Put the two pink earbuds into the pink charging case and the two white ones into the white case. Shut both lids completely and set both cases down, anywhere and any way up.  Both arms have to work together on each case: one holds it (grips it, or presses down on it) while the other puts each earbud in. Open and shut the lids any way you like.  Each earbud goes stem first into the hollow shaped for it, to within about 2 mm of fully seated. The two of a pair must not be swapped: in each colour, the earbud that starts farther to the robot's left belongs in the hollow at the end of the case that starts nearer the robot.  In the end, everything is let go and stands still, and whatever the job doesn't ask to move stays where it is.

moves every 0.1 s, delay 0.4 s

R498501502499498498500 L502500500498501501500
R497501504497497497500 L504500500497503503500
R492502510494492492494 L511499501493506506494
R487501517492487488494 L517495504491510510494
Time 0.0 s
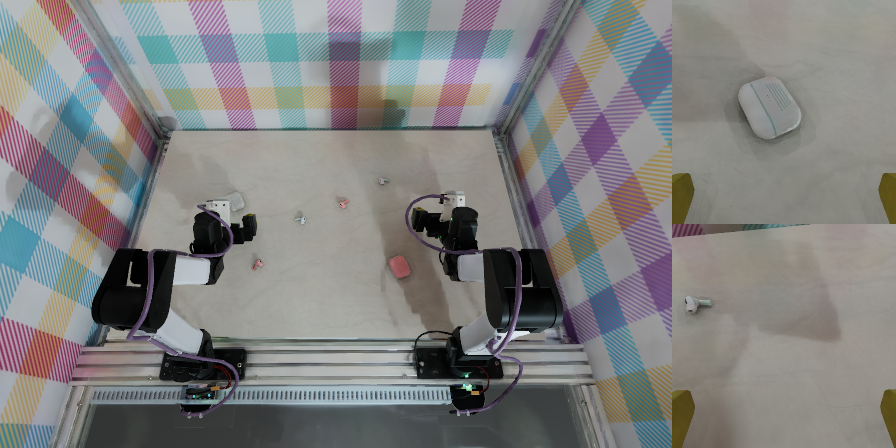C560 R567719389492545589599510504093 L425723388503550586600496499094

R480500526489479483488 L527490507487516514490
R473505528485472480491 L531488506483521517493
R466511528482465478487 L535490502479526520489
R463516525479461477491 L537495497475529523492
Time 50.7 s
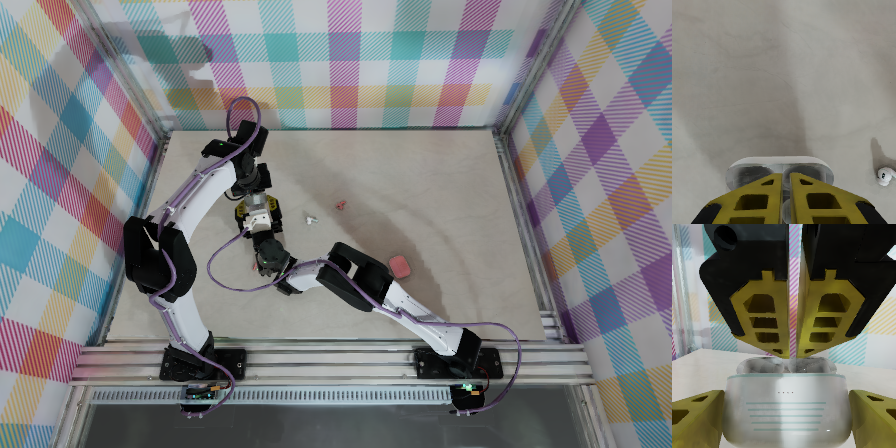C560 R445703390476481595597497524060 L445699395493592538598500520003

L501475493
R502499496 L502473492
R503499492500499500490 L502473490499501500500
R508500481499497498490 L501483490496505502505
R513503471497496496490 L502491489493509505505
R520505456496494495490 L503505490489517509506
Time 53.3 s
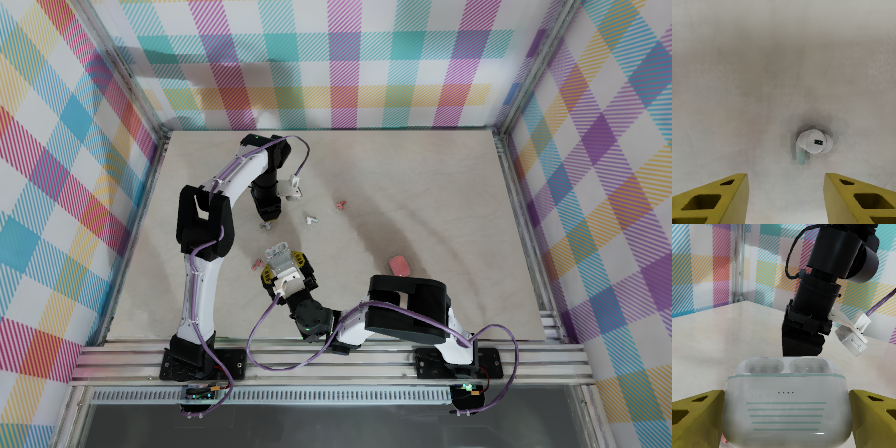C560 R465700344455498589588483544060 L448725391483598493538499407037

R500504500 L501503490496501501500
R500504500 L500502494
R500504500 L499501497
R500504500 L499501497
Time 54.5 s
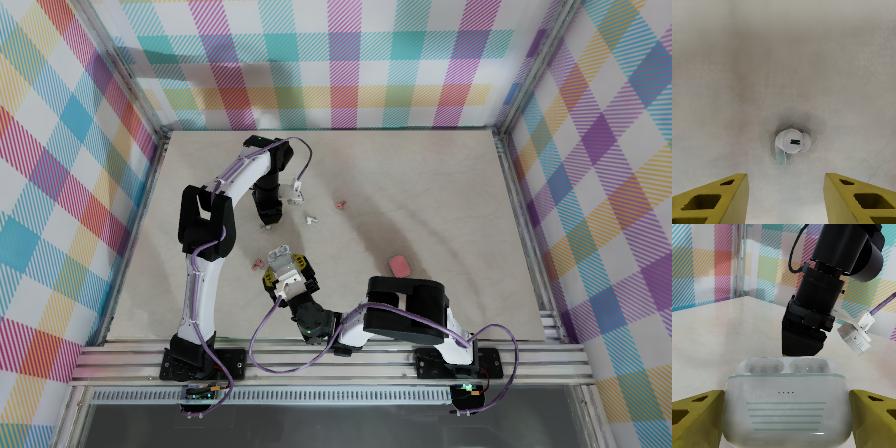C560 R465702343455499589588483544060 L449726388483598487536494407037

L500502500
L501505499
L501510499501499500500
L502512501
L502513505504499499500
L502512507505499498500
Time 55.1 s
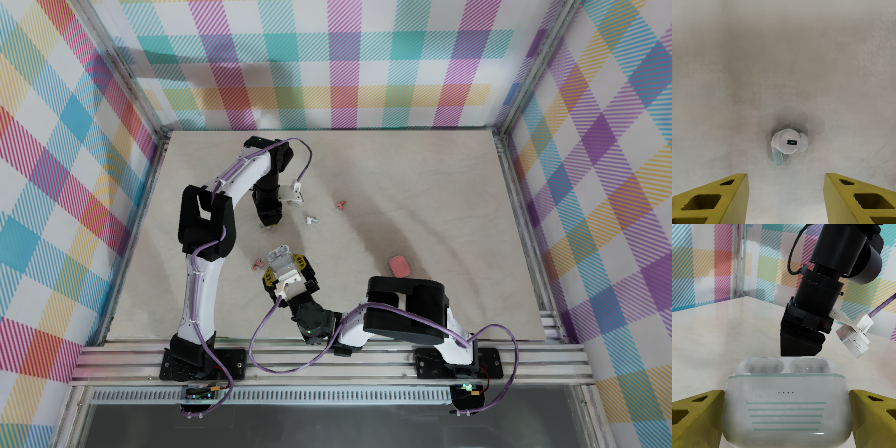C560 R465702343455499589588483544060 L449727386482597485536493407037

L503508510506499498500
L503506511506499498500
L503503511506499498500
L503502511506499498500
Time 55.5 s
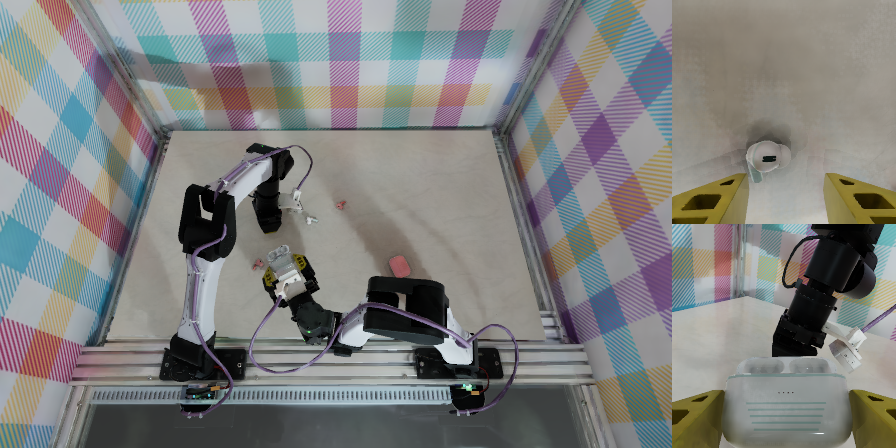C560 R465702343455499589588483544060 L448732383481596482536490407037

L502501510505499498496
L502500510505499498500
L502500510505499498500
L502501509505498498500
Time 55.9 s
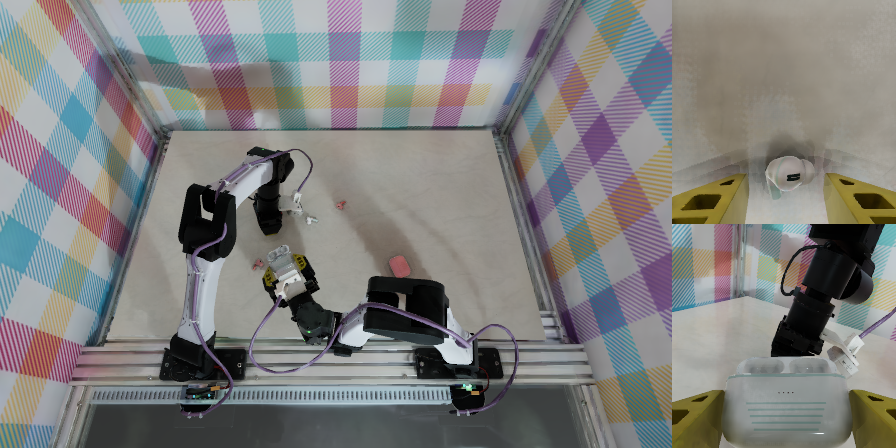C560 R465702343455499589588483544060 L448734384481597483536491407037

L502501509505498498500
L502501509505498498500
L502501509505499498500
L502501509505499498500
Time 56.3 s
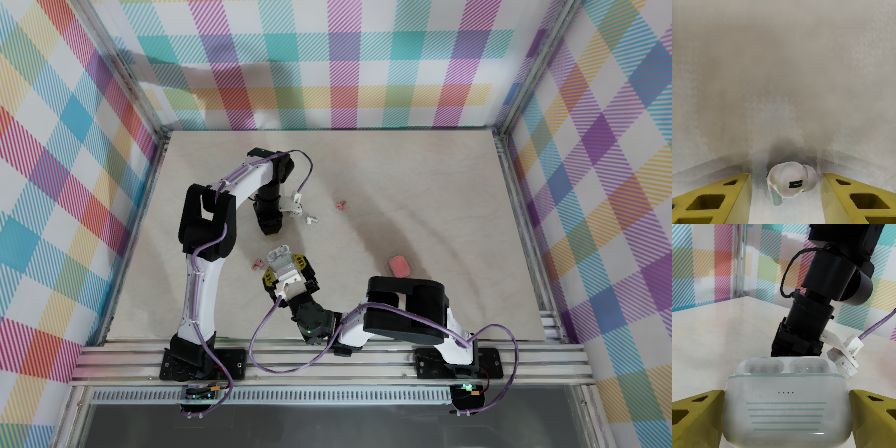C560 R465702343455499589588483544060 L448734384481597483536491407034

L502501509505499498500
L502501509505499498500
L502501509505498498500
L502501509505498498495
L502501509505499498495
L502500508504499498494
L503500507504499498494
L503500506503498498494
L503500505503498497494
L503500505502498497494
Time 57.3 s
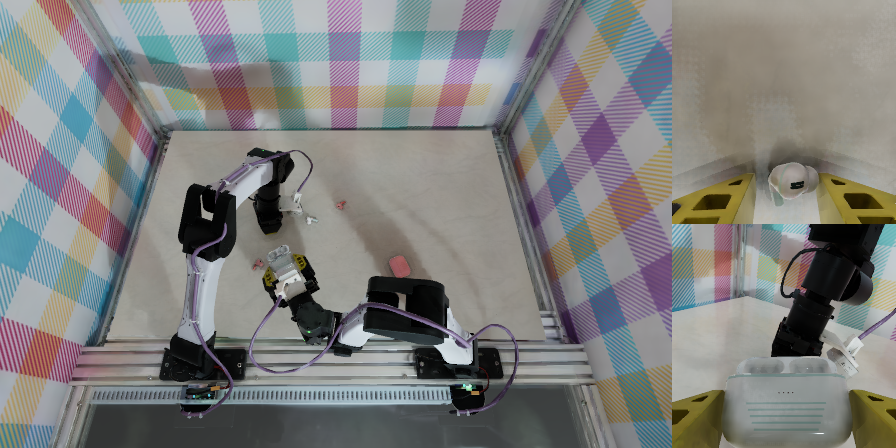C560 R465702343455499589588483544060 L448734384481597485535492407028

L503500504502498497494
L504500504502499497495
L504500504502499497495
L504500504502499497507
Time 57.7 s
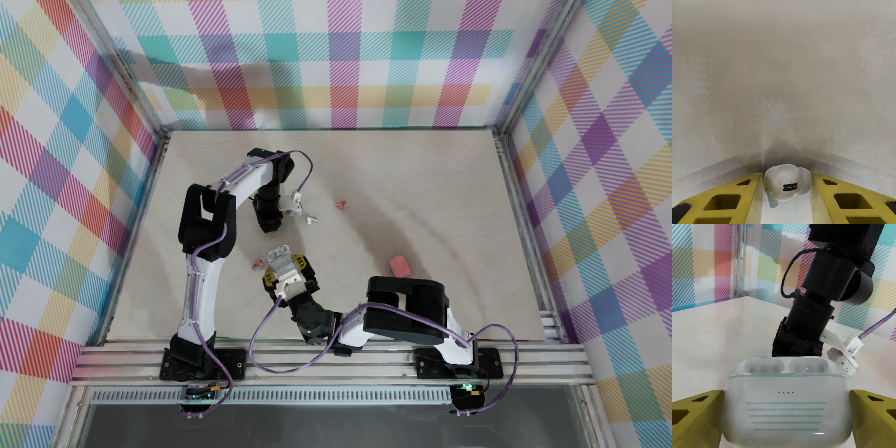C560 R465702343455499589588483544060 L448734385480597486535493407022

L504500504502499497500
L505500504502499497500
L505500504502499497500
L504500504502499497500
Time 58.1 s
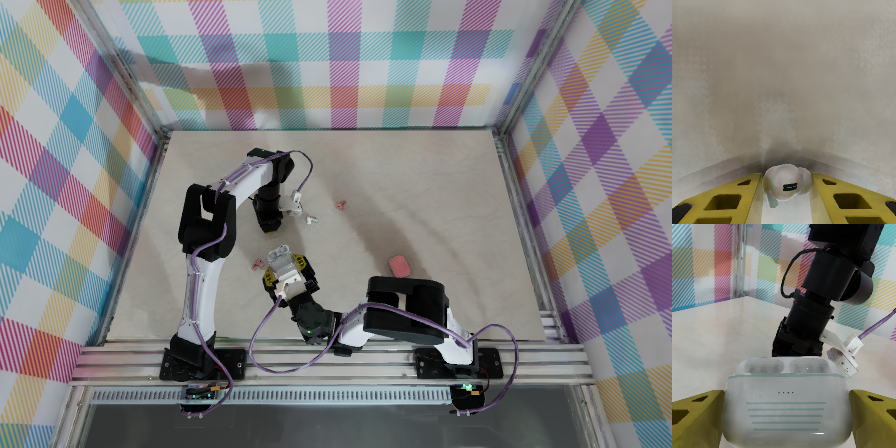C560 R465702343455499589588483544060 L448734385480597486535493407022

L504500504502499497500
L504500504502499497500
L505500504502499497500
L505500504502499497514
L505500504502499497510
L504500505503499498505
L502500506503499499500
L502500505
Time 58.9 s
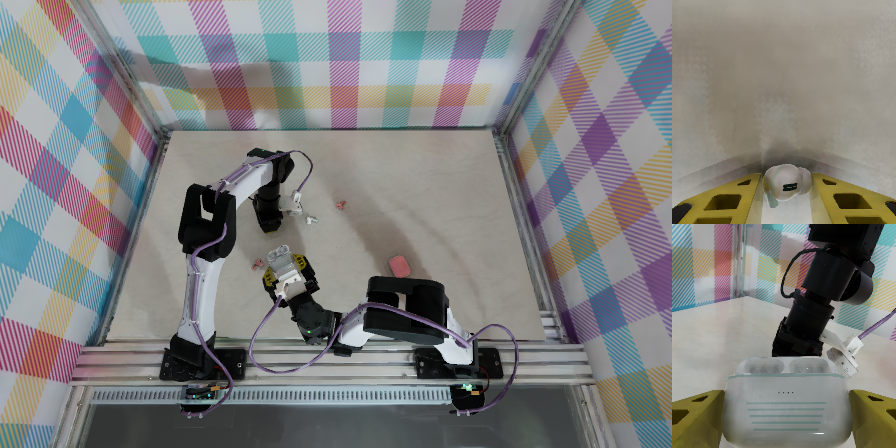C560 R465702343455499589588483544060 L448734385481597485535493407027

L501500506
L502500506503500499506
L502500506503500499506
L502495506
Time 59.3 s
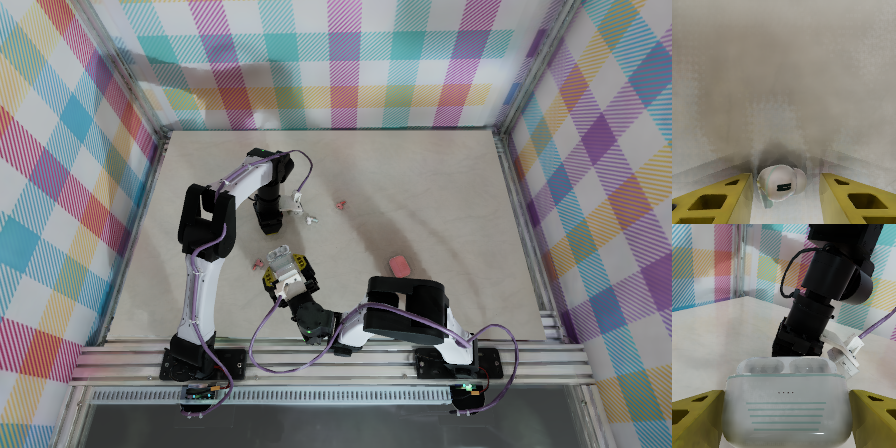C560 R465702343455499589588483544060 L448734384482597485536492407033

L502489508
L503480509503500500500
L505471511503500500500
L504471510
L500476501
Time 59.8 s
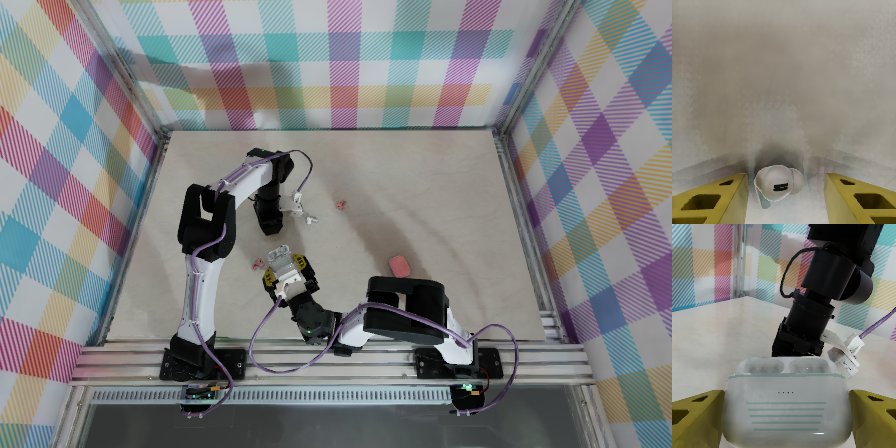C560 R465702343455499589588483544060 L448734384482597484536492407037

L497487492496499503500
L496491490495499503500
L497492492496500503500
L497492494497500503500
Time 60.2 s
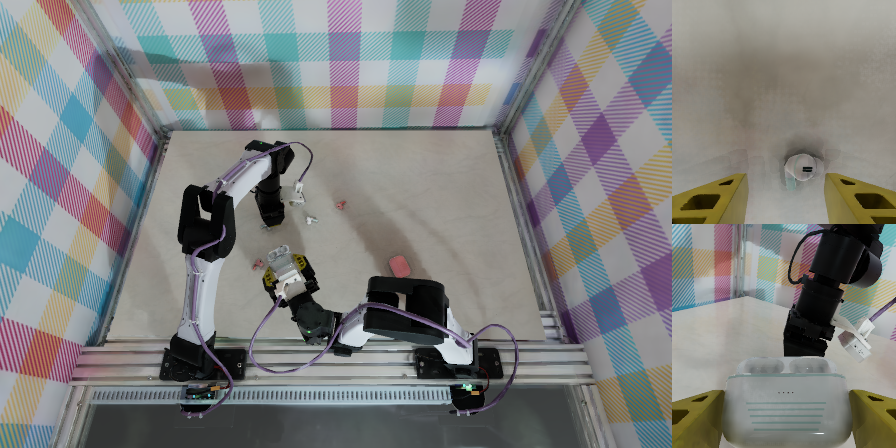C560 R465702343455499589588483544060 L451728390486599491536497407038

L497492494497500503500
L497492495497500503500
L497493495498500503500
L497496496498500503500
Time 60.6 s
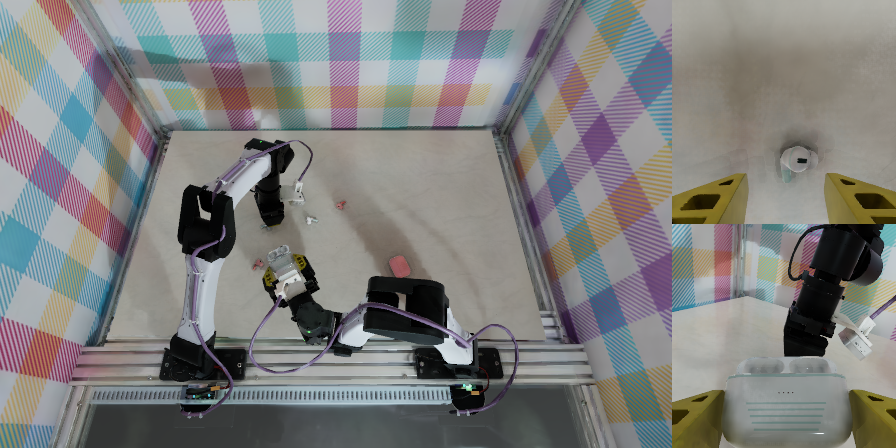C560 R465702343455499589588483544060 L451728388485598489536495407038

L497499496498500502500
L497500499
L497501501
L498502502
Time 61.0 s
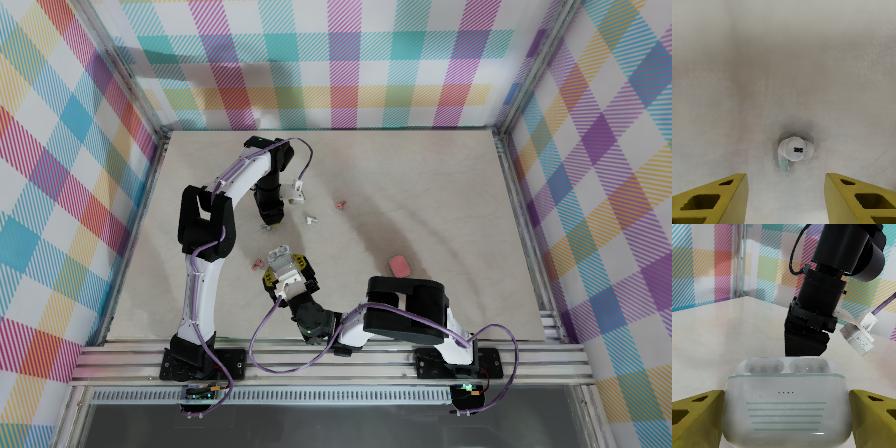C560 R465702343455499589588483544060 L451726388485598488537494407038

L498502502
L499502501
L499502501
L499502501
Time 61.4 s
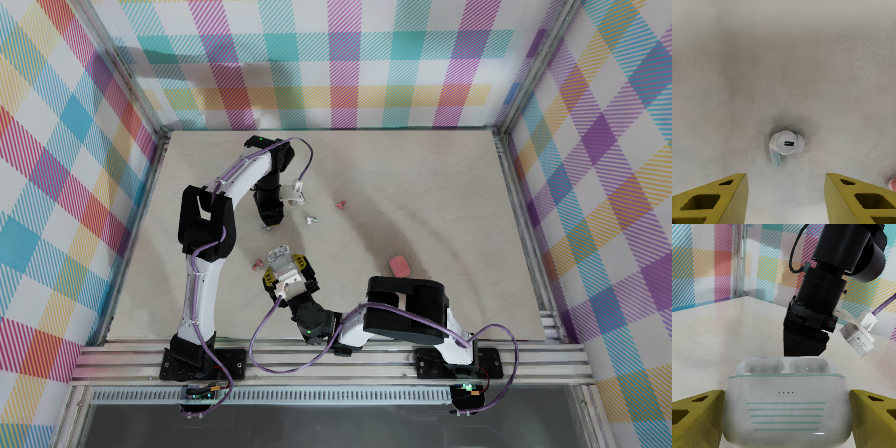C560 R465702343455499589588483544060 L450725387484598487537494407038

L499502501
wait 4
L500503500
L500506499
L499512498
L498517497
L498518498
L498516501
L499511503503500499500
L500508503503500499500
L500505503503500499500
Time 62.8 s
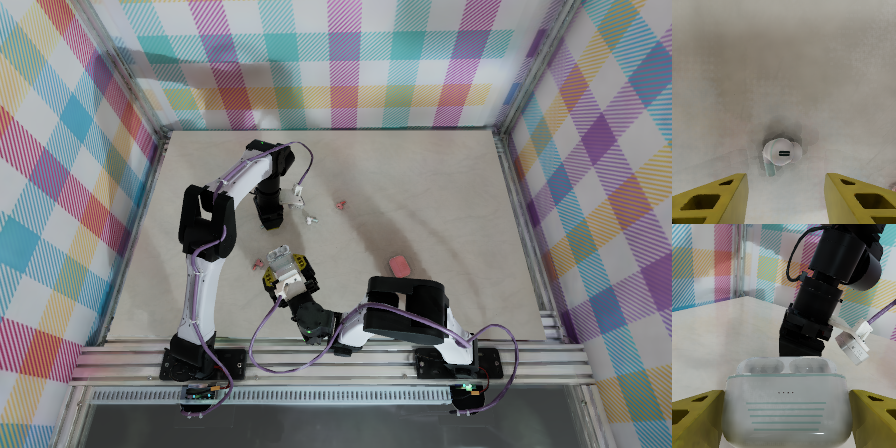C560 R465702343455499589588483544060 L449730385483597484537492407038

L499504502
L499503502502500499495
L499502502502500499495
L499502502
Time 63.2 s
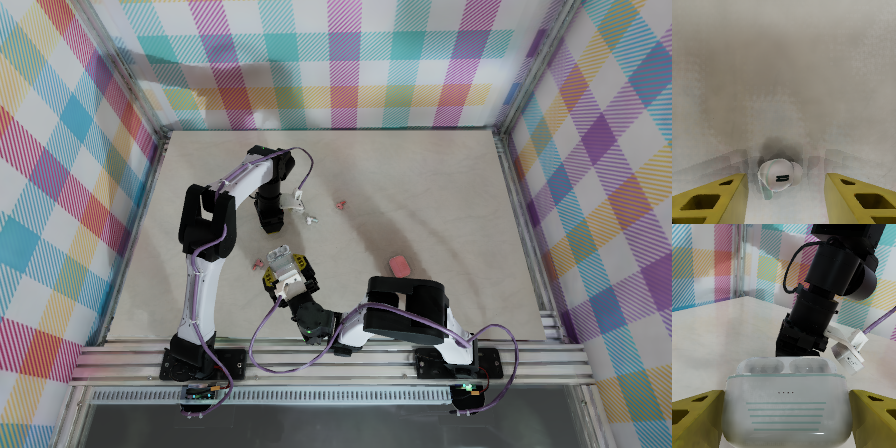C560 R465702343455499589588483544060 L449733385483597485537492407038

L499502502
L499502501
L499502501
L499502501
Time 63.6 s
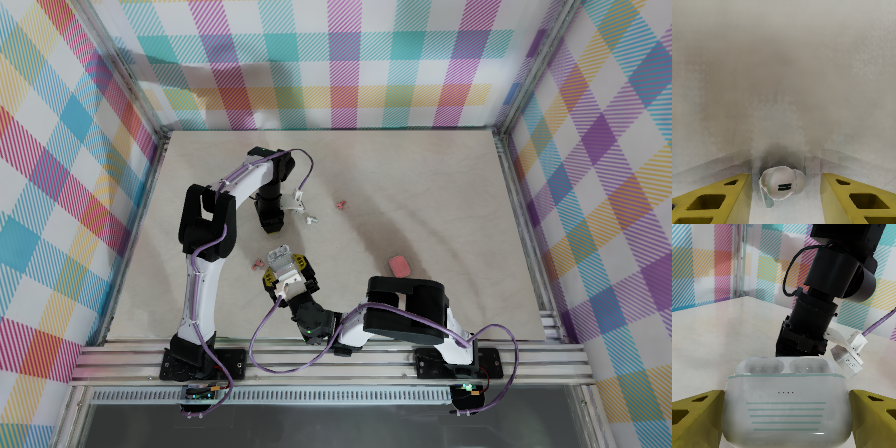C560 R465702343455499589588483544060 L450734385483598486537493407034

hold
hold
hold
hold
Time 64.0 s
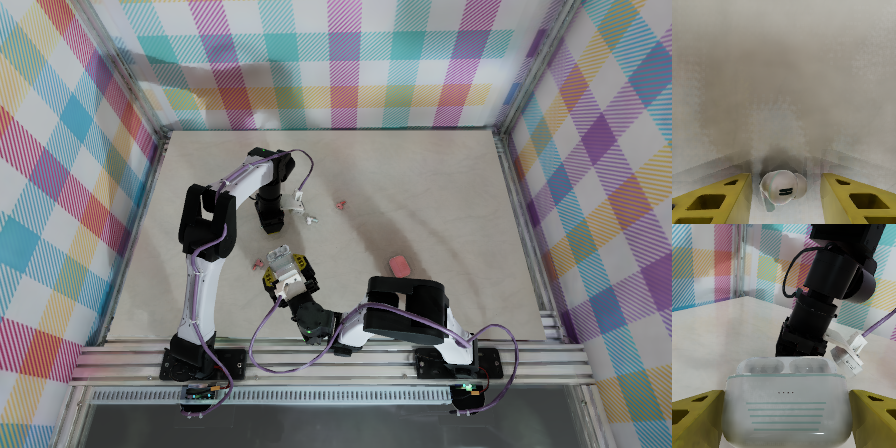C560 R465702343455499589588483544060 L449734385483598486537493407034

L499500501502500500495
L499500501502500500495
L499499501501500500494
L499499500500500500494
L500499499500500499494
L500499499500500499494
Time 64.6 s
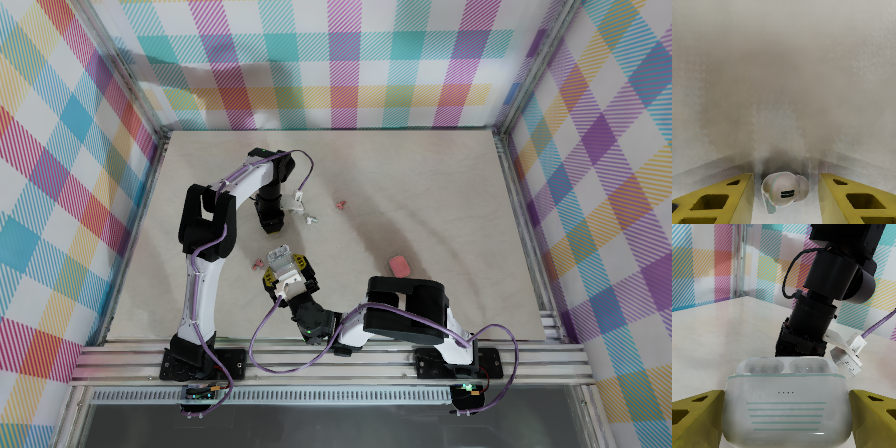C560 R465702343455499589588483544060 L449734385483598487536494407029

L500499498500500499494
L500499498500500499494
L500499498499500499495
L500499498499500500507
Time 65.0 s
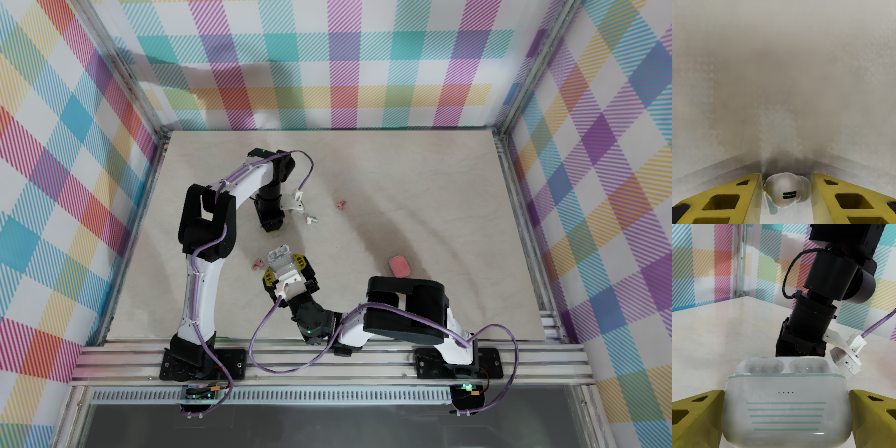C560 R465702343455499589588483544060 L449734386482598488536495407023

L500499498
hold
hold
hold
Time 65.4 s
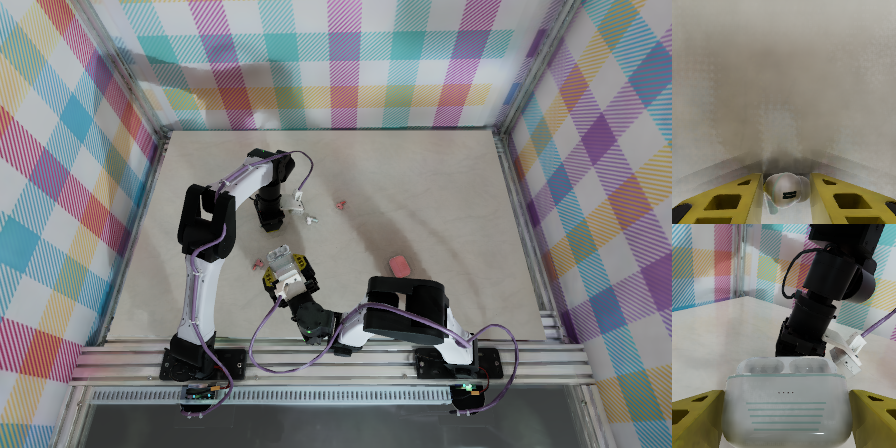C560 R465702343455499589588483544060 L449734386483598488536495407022

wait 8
L500495499
L500491500
L501481502501498499500
L501470505503496498500
R498501504 L501459510508490498500
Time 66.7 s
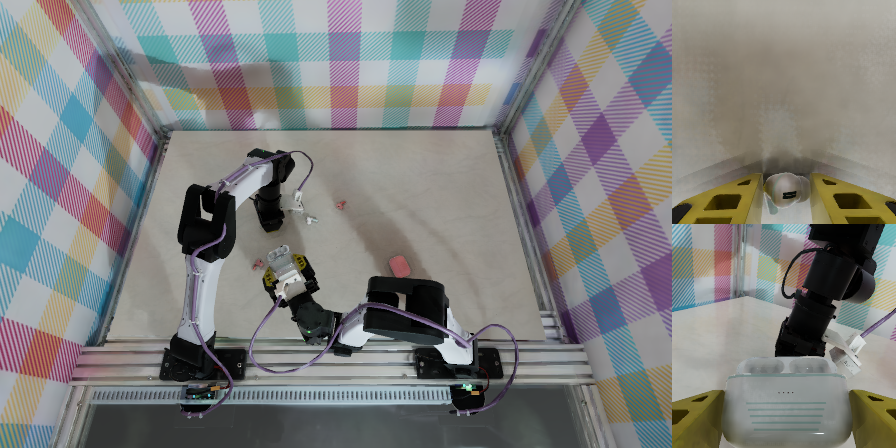C560 R465702343455499589588483544060 L449734385482597487536494407022

R496501508500501501490 L500453511511484498500
R491502519501503503490 L499447513516474497500
R485502529502504505490 L498442516520467496500
R479501545503506508490 L496438519523458494500
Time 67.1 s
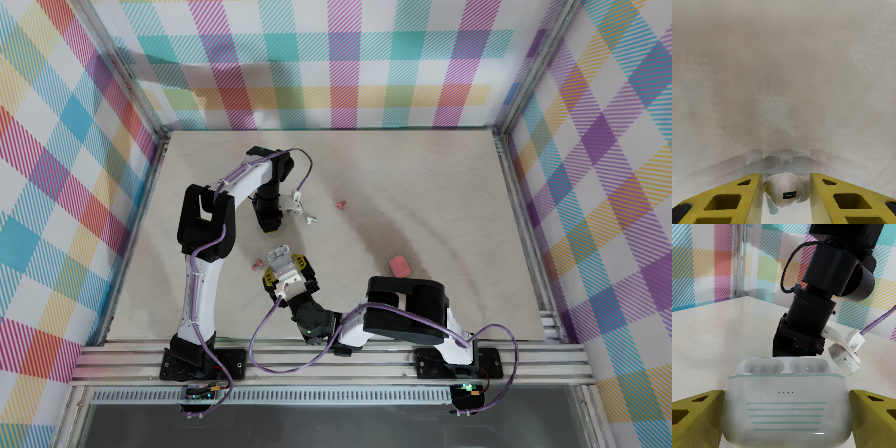C560 R465702343455499589588483544060 L448731384482597484538492408022

R476498555504507510490 L496436521525452492500
R470497564506508512490 L495435522526449490500
R466497568507507512490 L496434523526447488500
R467498564507506511490 L497435523525448486500
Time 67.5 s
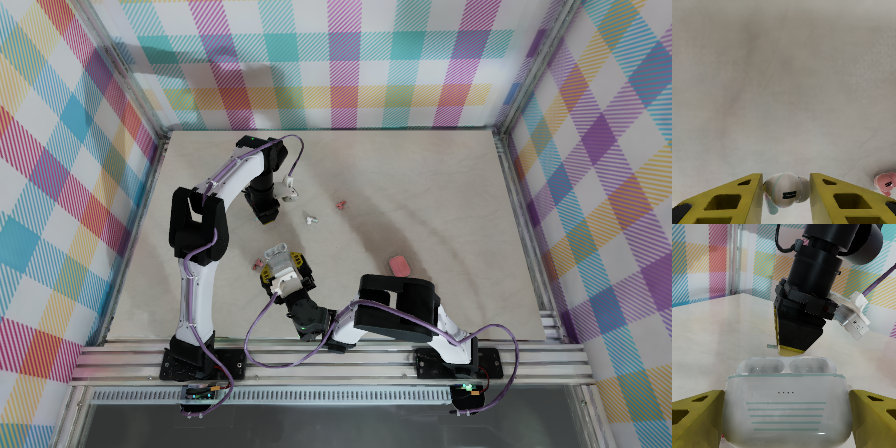C560 R462705350460498591590484540060 L446719386486599492561502421022

R470499558507505509490 L497437523525450485500
R475498546507503507490 L498445520522457486500
R478498537506501504490 L499450519520463486500
R483493527504500500490 L501461519517472489500
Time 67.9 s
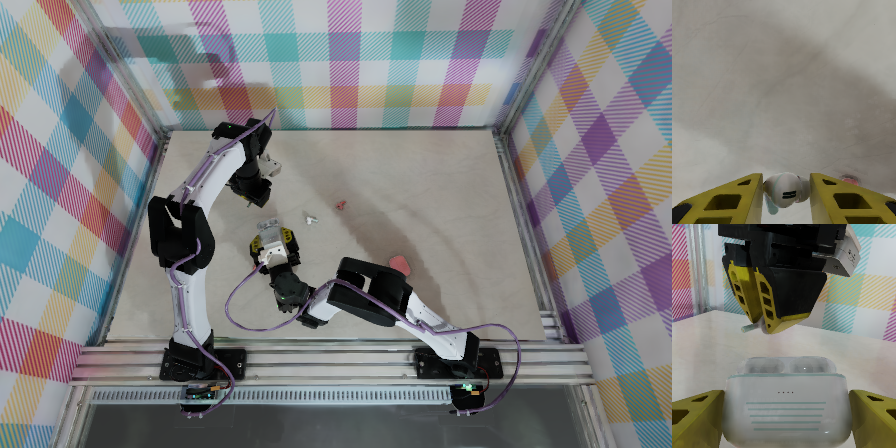C560 R453708372473490596596493527060 L443703390493600507591509460022

R486486523503499499490 L501470518516478490500
R489483517502498498490 L502483518514486493500
R491484513502497498490 L502492518513491495500
R493492509501497496490 L503499519512495496500
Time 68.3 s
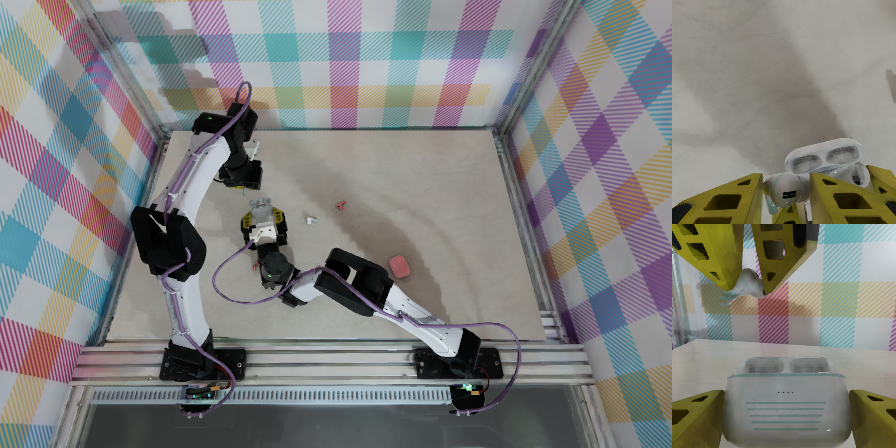C560 R448707385480483596598500520060 L442693393498599517600503497022

R494492507501497497490 L504503522513497496500
R494490506502497499490 L504499524514497496500
R495489506502497499490 L504494525515498496500
R495488506502497500490 L504486525515498497500
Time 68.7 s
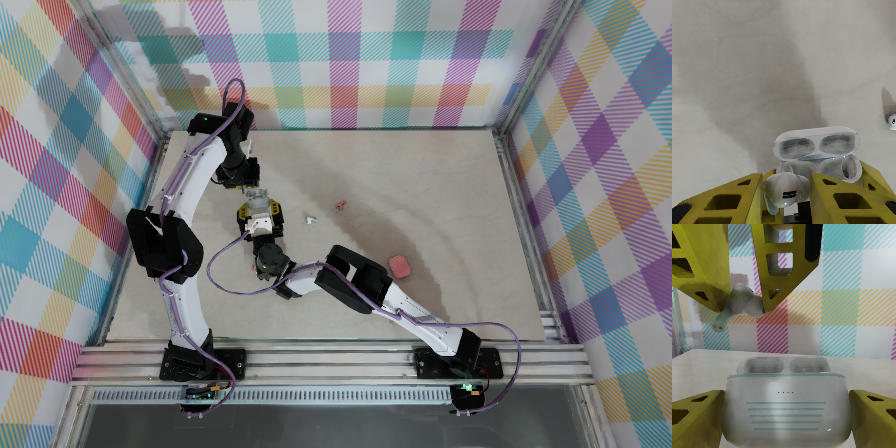C560 R447705388481482597598500519060 L441695392498599516600501507022

R495488506502497500490 L504482523515498497500
R496488505502497500490 L504481521514498497500
R497489503502498501490 L504481519513498497500
R498490501 L503482517512498497500
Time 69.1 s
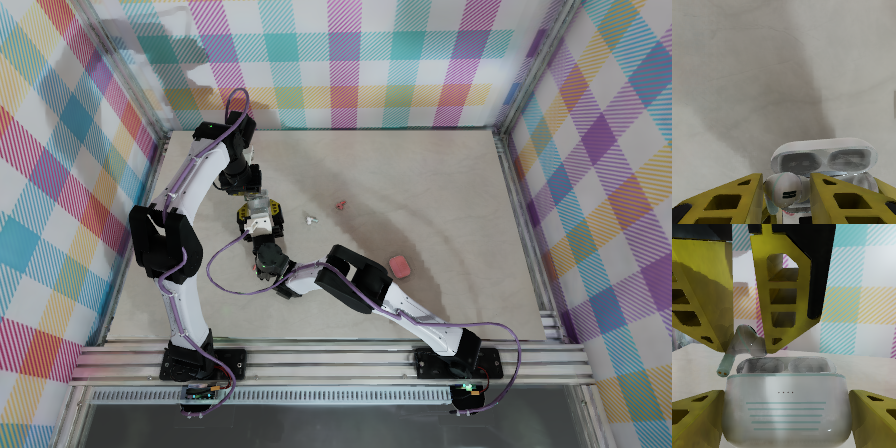C560 R446705389480483597598498520060 L441701392499599516600500508022

R499491500 L504482516512498498500
R500493500 L504484515511499498500
R502495500 L503488513509499498500
R502496500 L502494510506500499500
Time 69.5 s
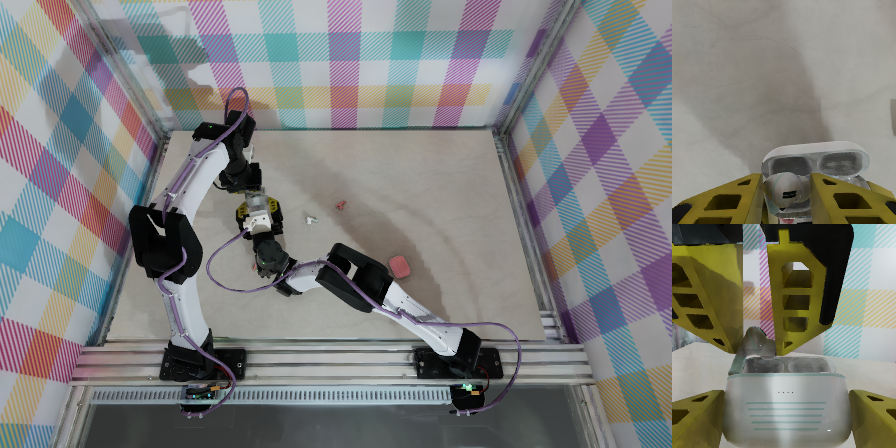C560 R445705390478483596598497522060 L441700394499598518600499508022

R502496500 L502499506
R502496499 L501502503
R502496499
R502496499
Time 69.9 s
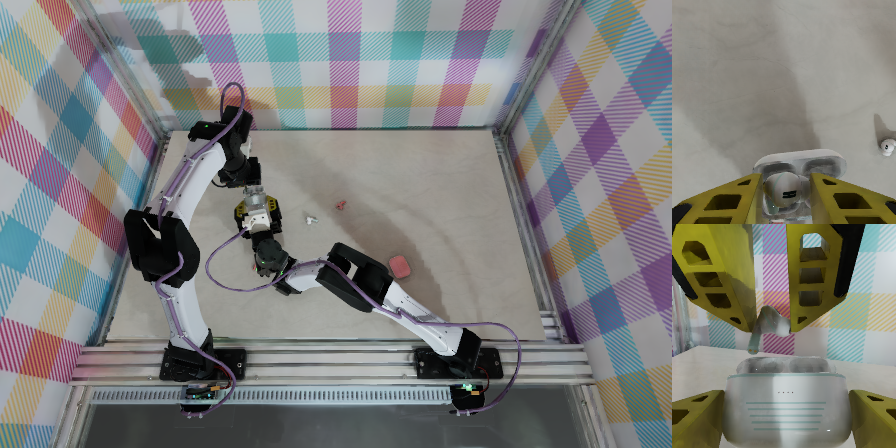C560 R445704390477482596597497523060 L442696397501596527599496509022

R502497500
R502497499
R502497500
R501498500
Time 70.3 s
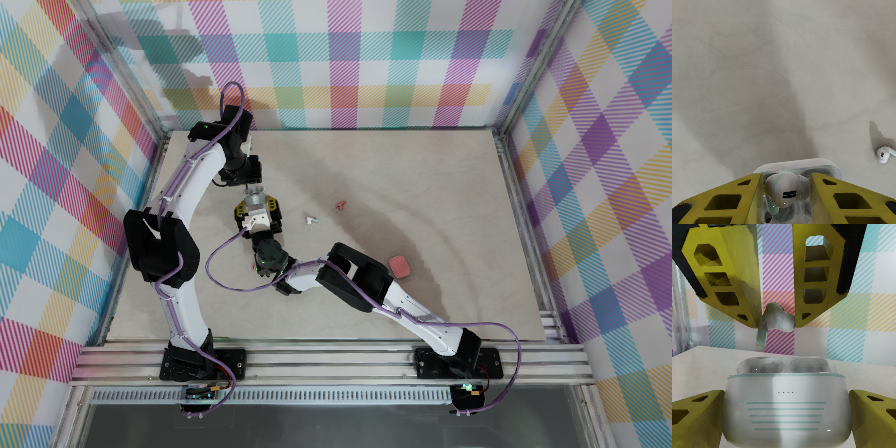C560 R445703390477482596597497523060 L442696398502596529599496509022

R501498500
R501498500
hold
hold
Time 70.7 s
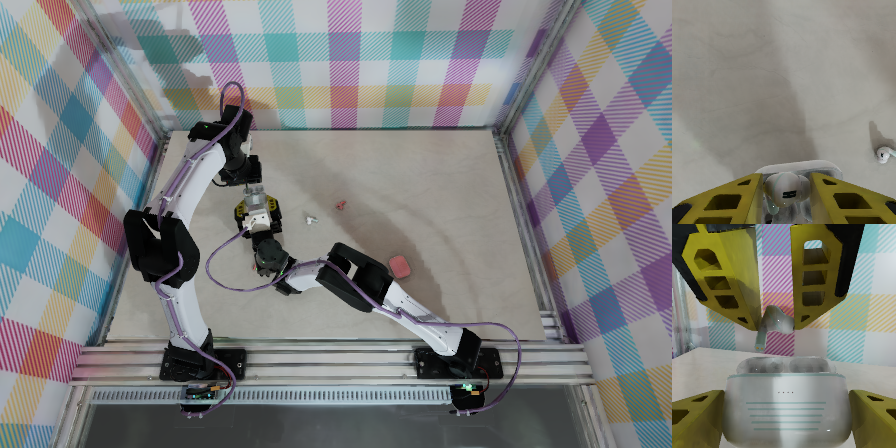C560 R445703390477482596597498523060 L442696398502596529599496509022

hold
hold
R501502500
R501502500
R501502500 L499502498500500500500
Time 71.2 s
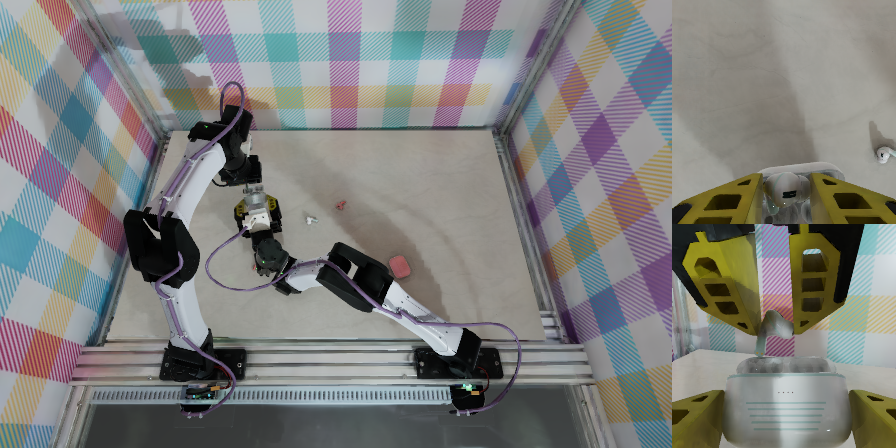C560 R445702390478481596597498523060 L442696398502596529599496509022

R501502500 L499503496502500499500
R501502500 L498503496503500499500
R500502500 L499497498506501498500
L500492503507501498500
L500492505506501498500
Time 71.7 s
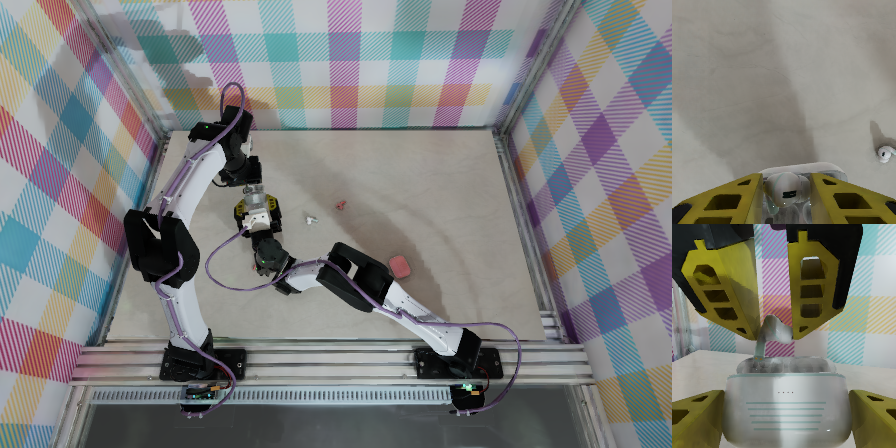C560 R445702390478481596597498523060 L442698397501596527600496509022

L501493505505501499500
L501496502504500499500
L501497499503500499500
L502498498503501499500
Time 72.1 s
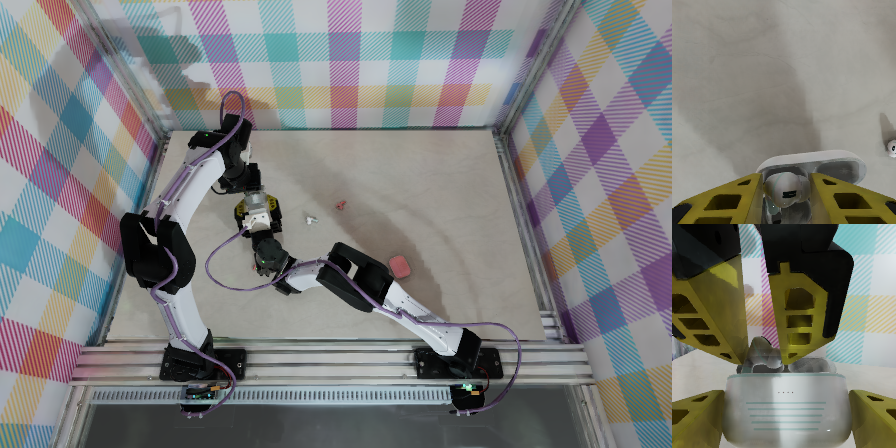C560 R445702390478482596598498522060 L441699395502596529599495509022

L502497500503501499500
L501496502
L501497502
L501497502
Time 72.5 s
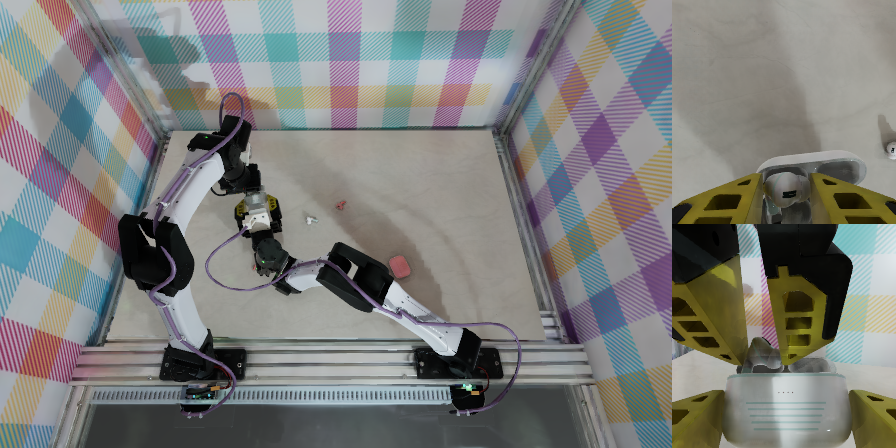C560 R445702390478482596598498522060 L441700394502595530599495509022

L501497502
L501497502
L501497502
L501497501
L501498500
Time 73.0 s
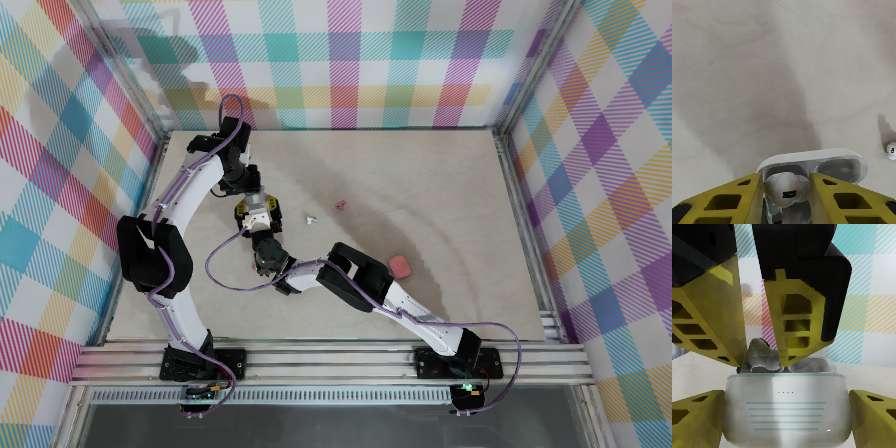C560 R445702390478482596598498522060 L441700394502595531599495509022

hold
hold
hold
hold
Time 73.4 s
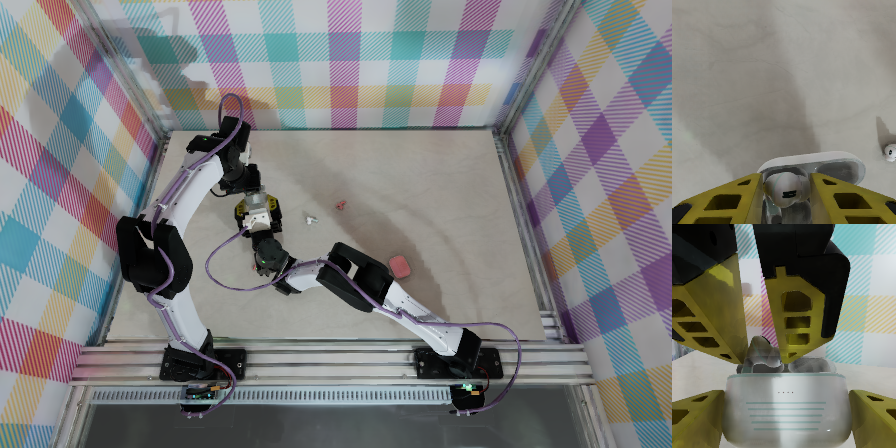C560 R445702390478481596598498522060 L441699395503595532599494509022

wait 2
L499500499
L499501498
L499501496500499499500
L499501495
L501501496
L501502496
L502504494
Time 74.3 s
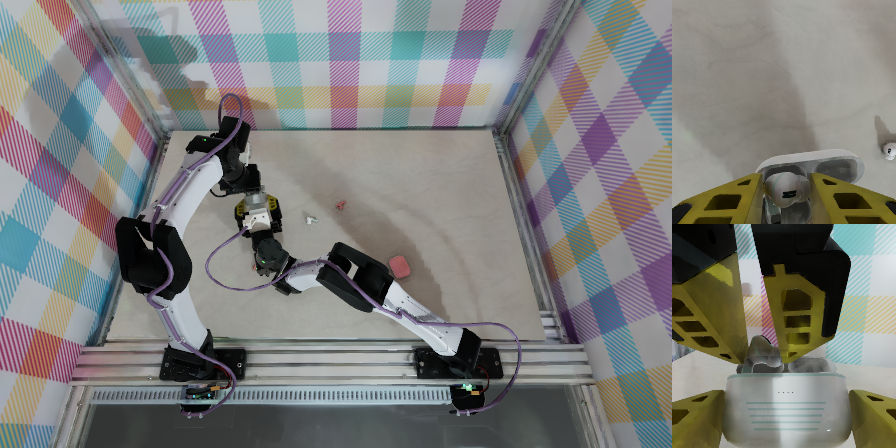C560 R445702390478481596598498522060 L441699394503595532599494508022

L501506493
L501505494
L500505495
L500504496498498501500
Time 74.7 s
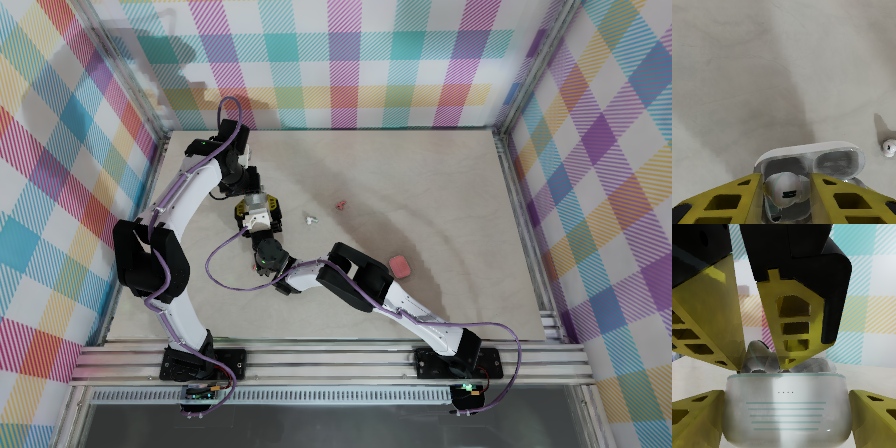C560 R445702390478481596598498522060 L441700393504594533599493508022

L500505497498498501500
L500505497497498501500
L500504497497498501500
L500504497498498501500
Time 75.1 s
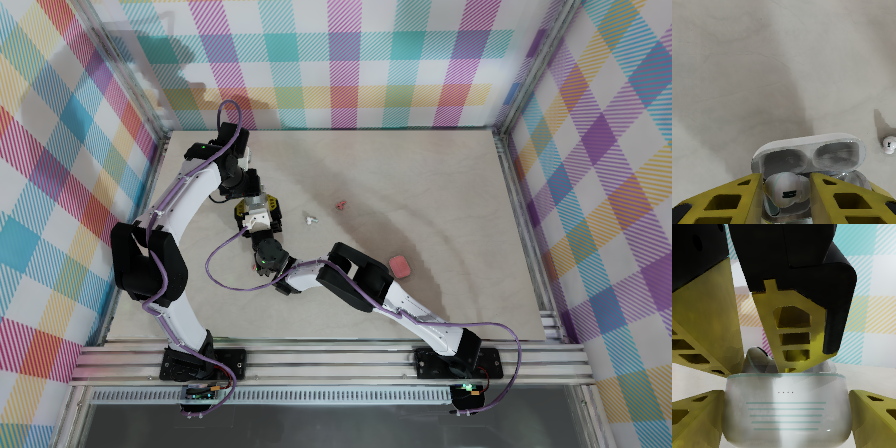C560 R445702390478481596598498522060 L442700392505594534599492508022

L500504497498498501500
L500505497497498501500
L500504497498498501500
L500504497
L500504497
L500504497
L499504497
